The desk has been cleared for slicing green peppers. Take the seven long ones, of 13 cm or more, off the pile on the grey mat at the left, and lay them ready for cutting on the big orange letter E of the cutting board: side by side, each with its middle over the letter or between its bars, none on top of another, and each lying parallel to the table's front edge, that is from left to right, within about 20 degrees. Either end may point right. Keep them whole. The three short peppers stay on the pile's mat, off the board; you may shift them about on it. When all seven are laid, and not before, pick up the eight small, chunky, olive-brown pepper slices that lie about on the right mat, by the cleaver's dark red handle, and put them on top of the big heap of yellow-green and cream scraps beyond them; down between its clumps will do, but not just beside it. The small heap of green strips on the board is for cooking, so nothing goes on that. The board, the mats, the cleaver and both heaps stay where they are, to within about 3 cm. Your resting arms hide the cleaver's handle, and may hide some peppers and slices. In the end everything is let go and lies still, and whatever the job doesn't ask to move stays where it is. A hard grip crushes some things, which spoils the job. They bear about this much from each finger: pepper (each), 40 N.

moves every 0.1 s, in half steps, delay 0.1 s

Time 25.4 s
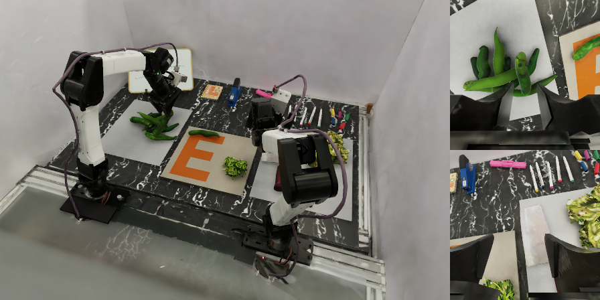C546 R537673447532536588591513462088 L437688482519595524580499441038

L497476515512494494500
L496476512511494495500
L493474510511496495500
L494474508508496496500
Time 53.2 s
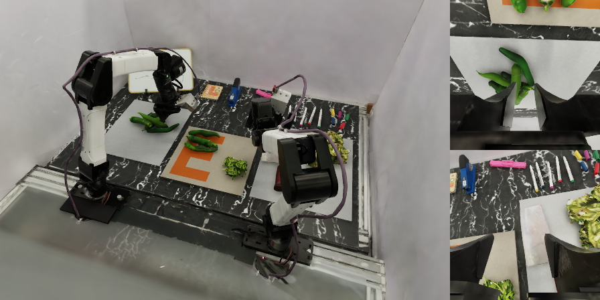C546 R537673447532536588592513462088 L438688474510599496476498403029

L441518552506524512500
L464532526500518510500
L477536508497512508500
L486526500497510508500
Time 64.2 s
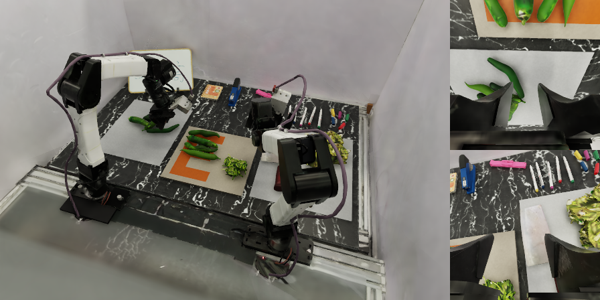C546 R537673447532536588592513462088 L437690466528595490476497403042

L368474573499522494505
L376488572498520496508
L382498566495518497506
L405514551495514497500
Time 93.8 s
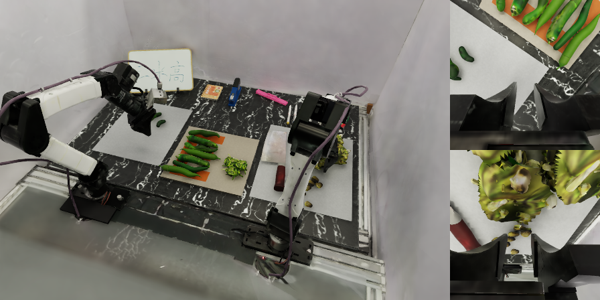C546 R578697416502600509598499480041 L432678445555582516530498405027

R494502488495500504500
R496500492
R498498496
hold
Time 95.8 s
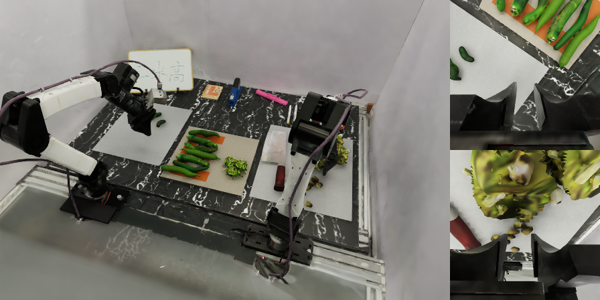C546 R577698414501600506598500480041 L432678445555582516530499405027

R500556503
R497546498498498499500
R497534498
R497522500
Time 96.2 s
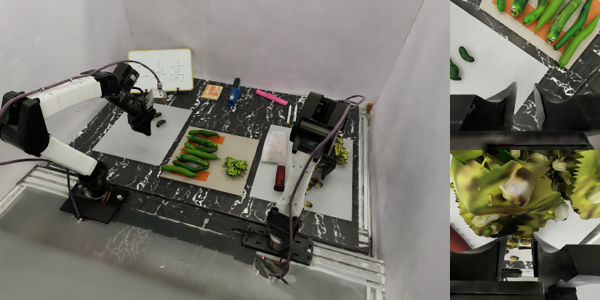C546 R577704414501600506598500480041 L432678445555582516530498405027

R497516500
R497512500
R497512498
R495512497
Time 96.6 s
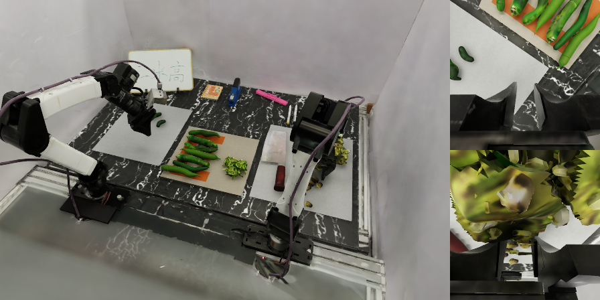C546 R578706414502600507598500480041 L432678445555582516530498405027

R495510497
R497508498
R498508496
R498502496
R498498496
R498498496497500500495
R498498496497500500495
R498498496497500500494
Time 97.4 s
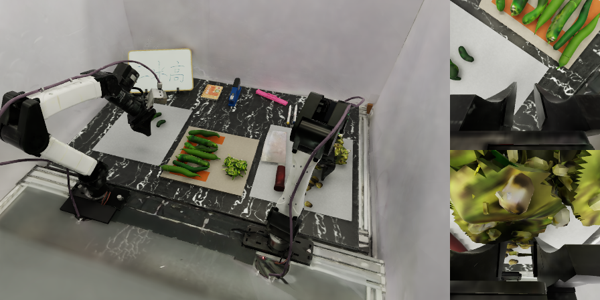C546 R578706414502600507598500480036 L432678445555582516530498405027

R497498498499498502494
R497498498499498502494
R497498498499500502494
R497498498499500502494
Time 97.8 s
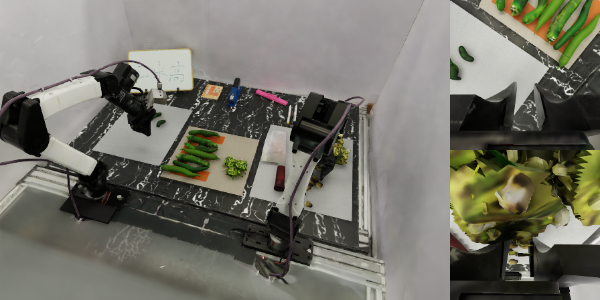C546 R578706414502600507598499480030 L432678445555582516531498405027

R497498498499500502494
R498498499499500502494
R500498500499500502494
R500498500500500500494
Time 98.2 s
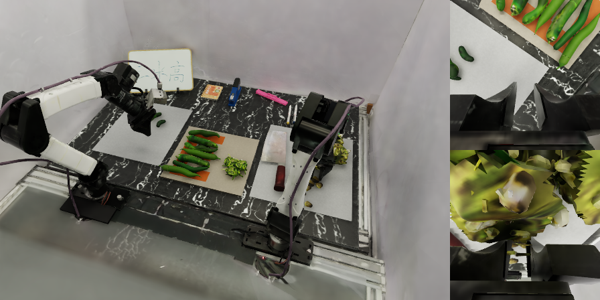C546 R577706413501600506598500480023 L432678445555582516531498405027

R500498503500500500494
R500498503500500500495
R502498504501500498495
R497476498499500502507
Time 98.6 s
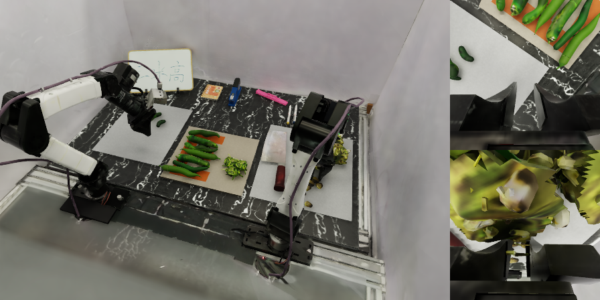C546 R577706413501600505598500480022 L432678445555582516531498405027

R493456490495500504500
R493410490
R495370494499502502500
R520366538510510497500
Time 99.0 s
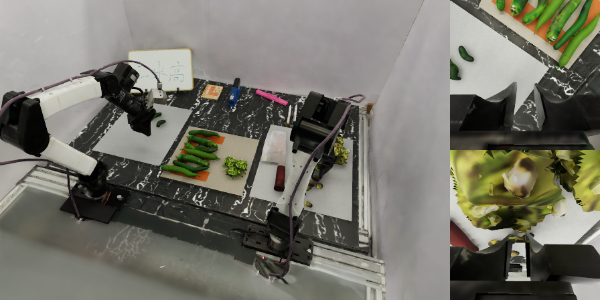C546 R577700413499600502598501480022 L432678445555582516531498405027

R542378579517518493500
R561424614519524494500
R568472629517530497500
R566506625512532501500
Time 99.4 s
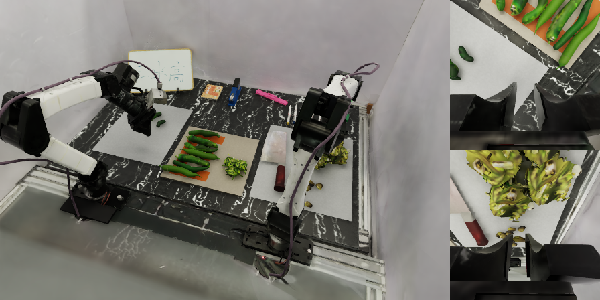C546 R585682428506599514597498475022 L432678445555582516531498405027

R565510619512532501500
R560498609514528498500
R556490601516526494500
R545502578513520495500
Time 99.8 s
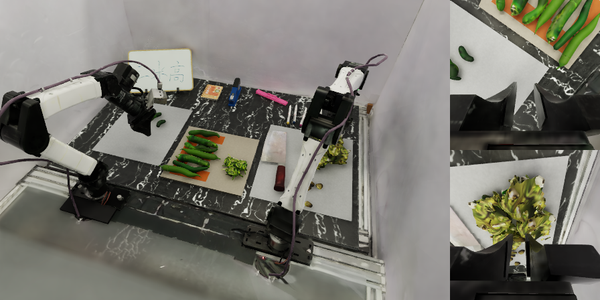C546 R596684448509598519593498464022 L432678445555582516531498405027

R537518565512518496500
R520532534506512499500
R508536516503508500500
R505520506503506500500
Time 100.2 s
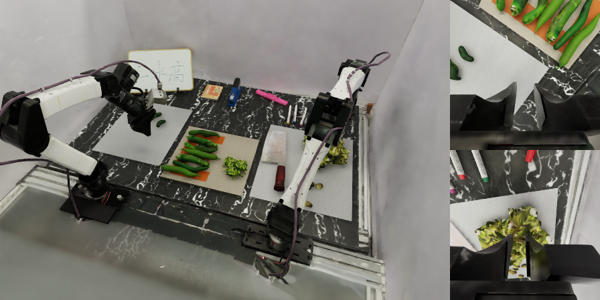C546 R601689457511597521591499459022 L432678445555582516531498405027

R506506509505506496500
R510490514508506496500
R510490514508506496500
R509490511508504496500
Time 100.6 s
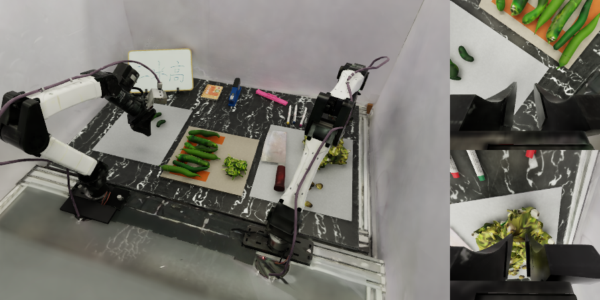C546 R601691457510597520591499458022 L432678445555582516531498405027

R508490513508504496500
R509490511508504496500
R507490507505504496500
R503492502
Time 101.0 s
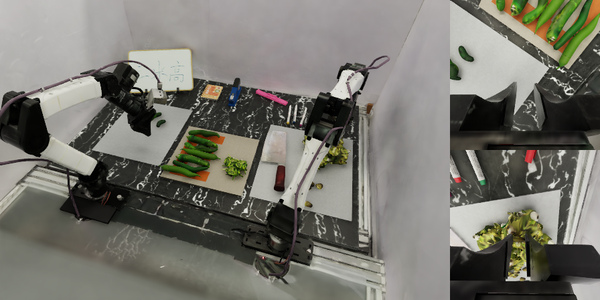C546 R601691458511597522590499457022 L432678445555582516531498405027

R503492500
R501492498
R500492497
R500492497
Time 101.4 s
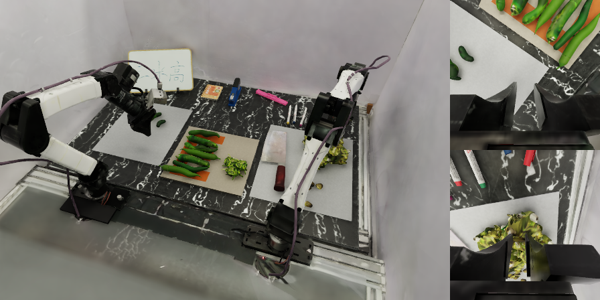C546 R602691458512597523590499456022 L432678445555582516531498405027

R500492497
R498492499
R498492499
R498494499
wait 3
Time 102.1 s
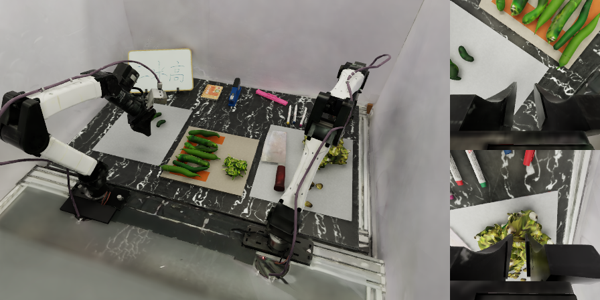C546 R602690458513596523590499456022 L432678445555582516531498405027

hold
R500502500500498500519
R500502500500500500519
R500502500500500500515
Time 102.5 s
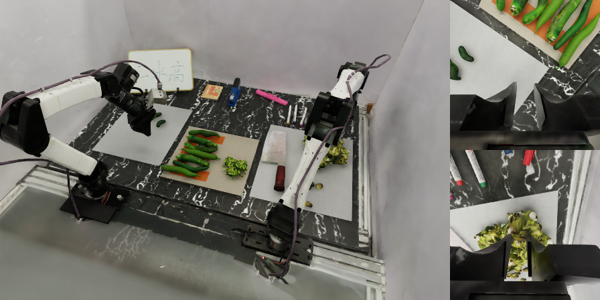C546 R602690458513597523590499456032 L432678445555582516531498405027

hold
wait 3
R502478504505500496500
R504458505509500494500
R488448469509500494500
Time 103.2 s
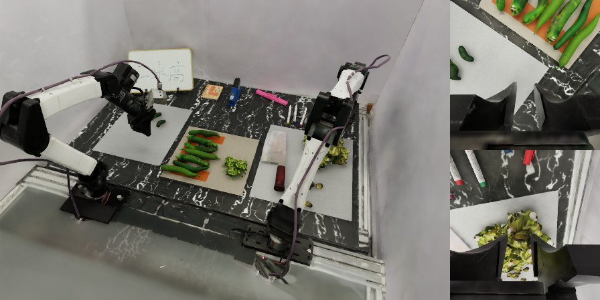C546 R602689458513596524590499456040 L432678445555582516531498405027

R470444435506498495500
R446464386497498500500
R441476372496498502500
R440500362492498504500
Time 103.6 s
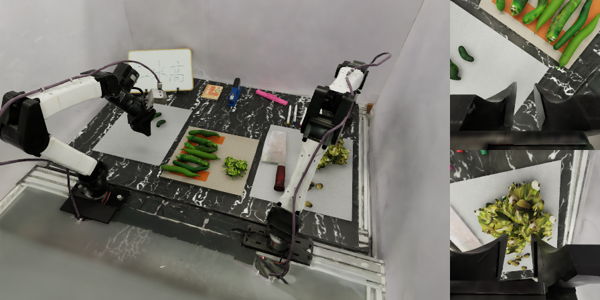C546 R594682445513596523590499456040 L432678445555582516531498405027

R441520355487498508500
R440526352484498508500
R437524353483498510500
R436518355483498510500
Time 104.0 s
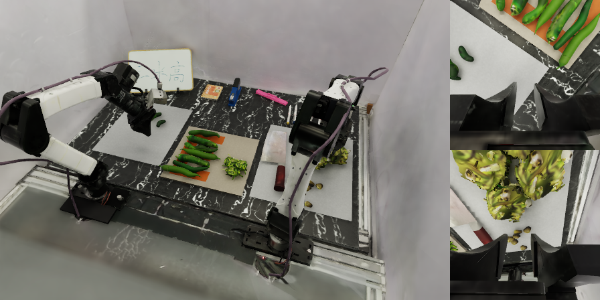C546 R582682421509598516590499456040 L432678445555582516531498405027

R436516355484498508500
R441532365486498510500
R443546372484498508500
R461568409487498508500
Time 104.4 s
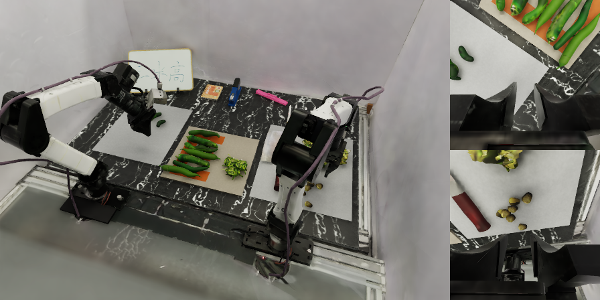C546 R572684399508599513589499455040 L432678445555582516531498405027

R479584443490498507500
R492576473491498506500
R498564486491498506500
R501538496494498505500
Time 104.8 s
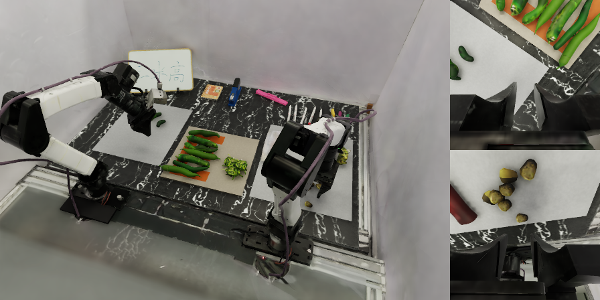C546 R566694388505600508589499455040 L432678445555582516531498405027

R502526497494498505500
R501518496494498505500
R499516494493498507500
R497516490490498507500
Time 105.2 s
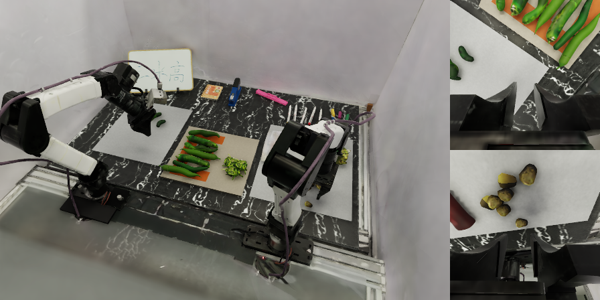C546 R567696389506599510590499456040 L432678445555582516531498405027

R497516490490498507500
R497514490493498507500
R499506494495500504500
R498502496
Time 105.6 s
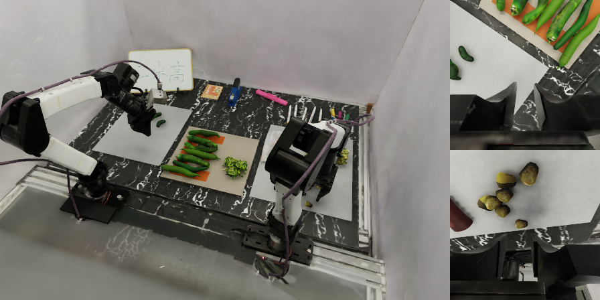C546 R567698388504600506590499456040 L432678445555582516531498405027

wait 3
R503516502500500500500
R509532509502500497500
R507542507
R507544507504500498500
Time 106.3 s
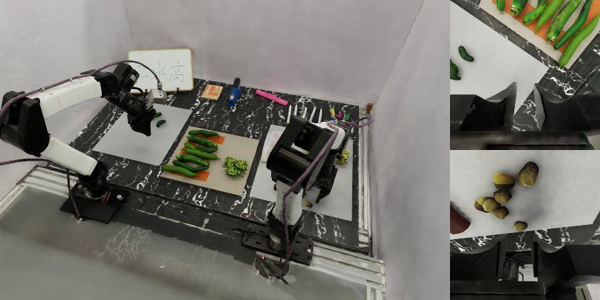C546 R567700387503600505590500456040 L432678445555582516531498405027

R505532506504500498500
R505522506
R505512506
R505506506
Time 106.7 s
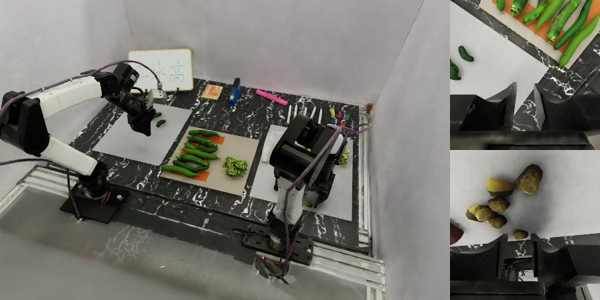C546 R566706387502600504590500456040 L432678445555582516531498405027

R505502506
R504502505
R505502503
R503500502
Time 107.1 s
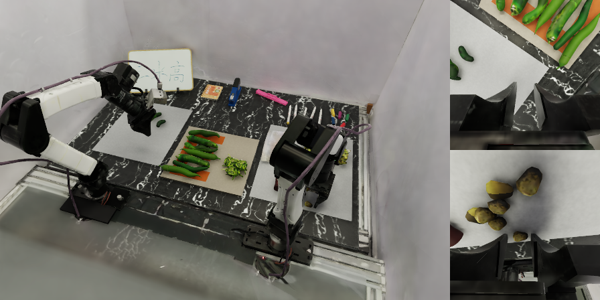C546 R567706387503600505590500456040 L432678445555582516531498405027

R503500502
R503500502
R503500502
R503498502
R502498504501498498495
R503498502501498498495
R502498504501500498494
R502498504500500500494
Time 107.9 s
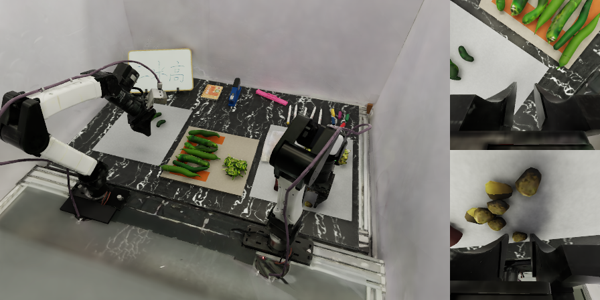C546 R567706387503600505590500457036 L432678445555582516531498405027

R500498503500500500495
R500498503500500500494
R500498503500500500494
R500498503500500500494
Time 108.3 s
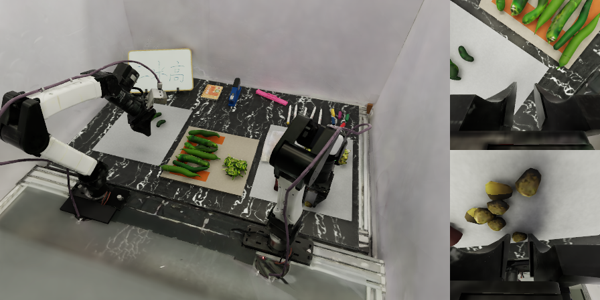C546 R567706387503600505590499457028 L432678445555582516531498405027

R500500503500500500494
R500498503500500500494
R500498503500500500494
R500498503500500500494
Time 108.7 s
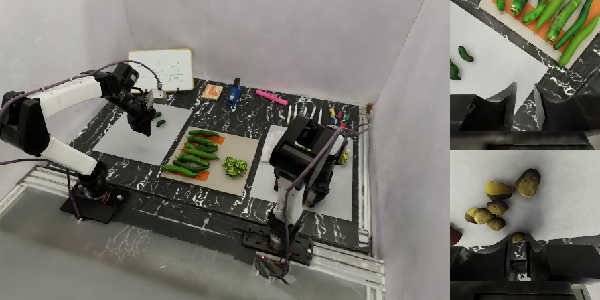C546 R567706387503600505590499457022 L432678445555582516531498405027

R500500503500500500495
R500500503500500500495
R491480491495500504507
R482460480491502509500
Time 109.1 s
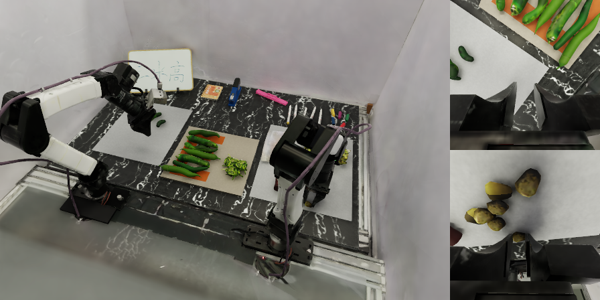C546 R567706387503600505590499457022 L432678445555582516531498405027

R485418487493502507500
R491386496494502505500
R516376540503502500500
R535386576505504496500
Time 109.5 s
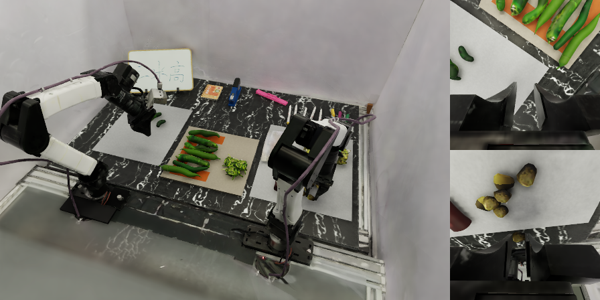C546 R570692391504600506590499456022 L432678445555582516531498405027

R544430604504504498500
R548470619502502501500
R548496622500502503500
R552500625503502500500
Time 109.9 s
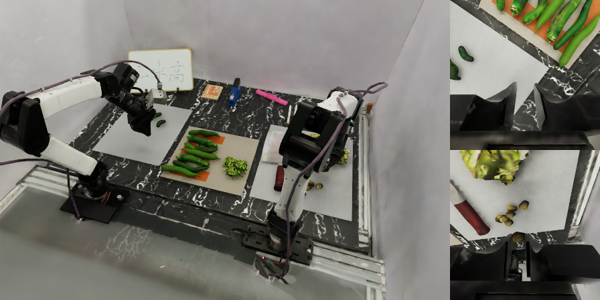C546 R578683408507599511590499457022 L432678445555582516531498405027

R555494627506502499500
R554492628506502499500
R550492621506502499500
R544496612
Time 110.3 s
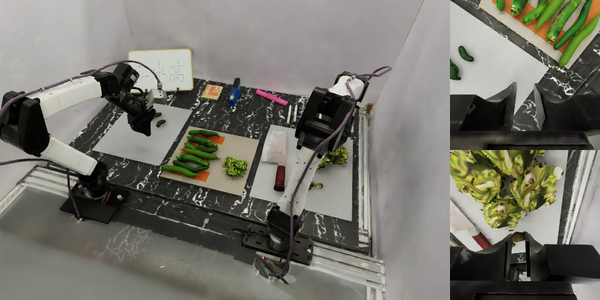C546 R590683430509599515590498457022 L432678445555582516531498405027

R531498588500502500500
R524498573
R513514551495502504500
R510526541494502505500
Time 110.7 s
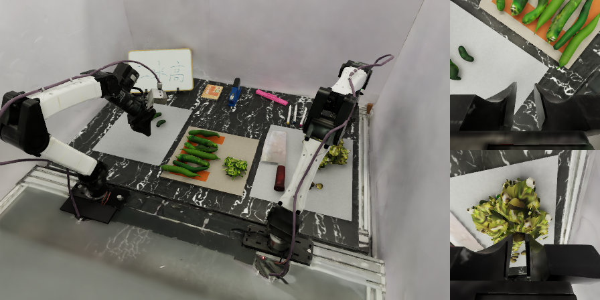C546 R599684449511598519590498457022 L432678445555582516531498405027

R501536520491502506500
R494536508490500507500
R488522499493500507500
R488504499
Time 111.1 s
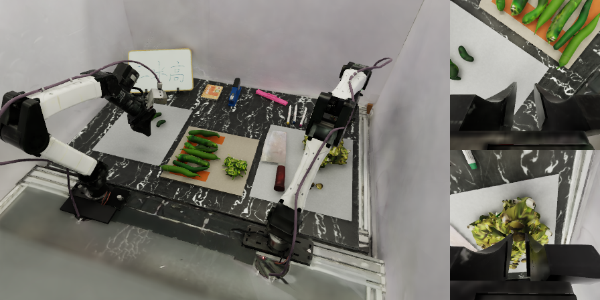C546 R601690452509598515590499456022 L432678445555582516531498405027

R488496499
R490492500
R491492499
R491494499
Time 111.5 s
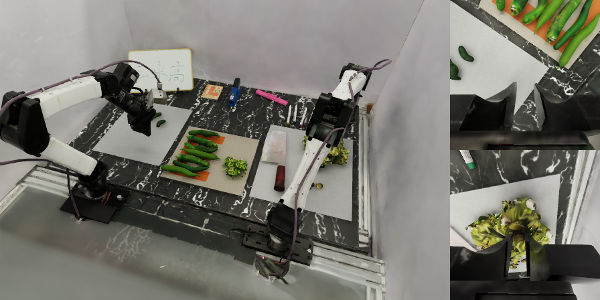C546 R601690452508599515590499456022 L432678445555582516531498405027

R491496499
R493498500
R493498500
hold
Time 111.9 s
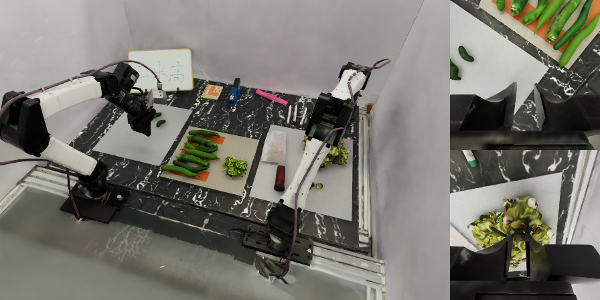C546 R600690452508599514590499457022 L432678445555582516531498405027

hold
hold
hold
R500498500501500498519
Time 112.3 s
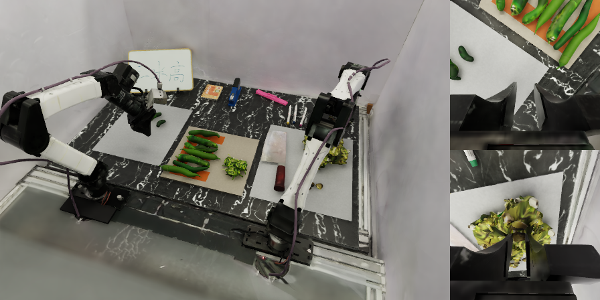C546 R599690452508599514590499456022 L432678445555582516531498405027

R500498500501500498519
R500498500501500498515
R502494501
R504492505
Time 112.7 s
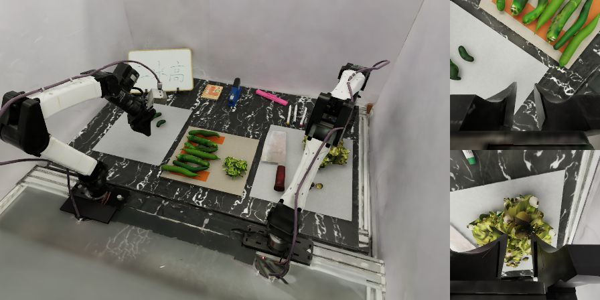C546 R599691452507599513590499456040 L432678445555582516531498405027

R504490505
R503490502
R504470505505502496500
R504452505509506494500
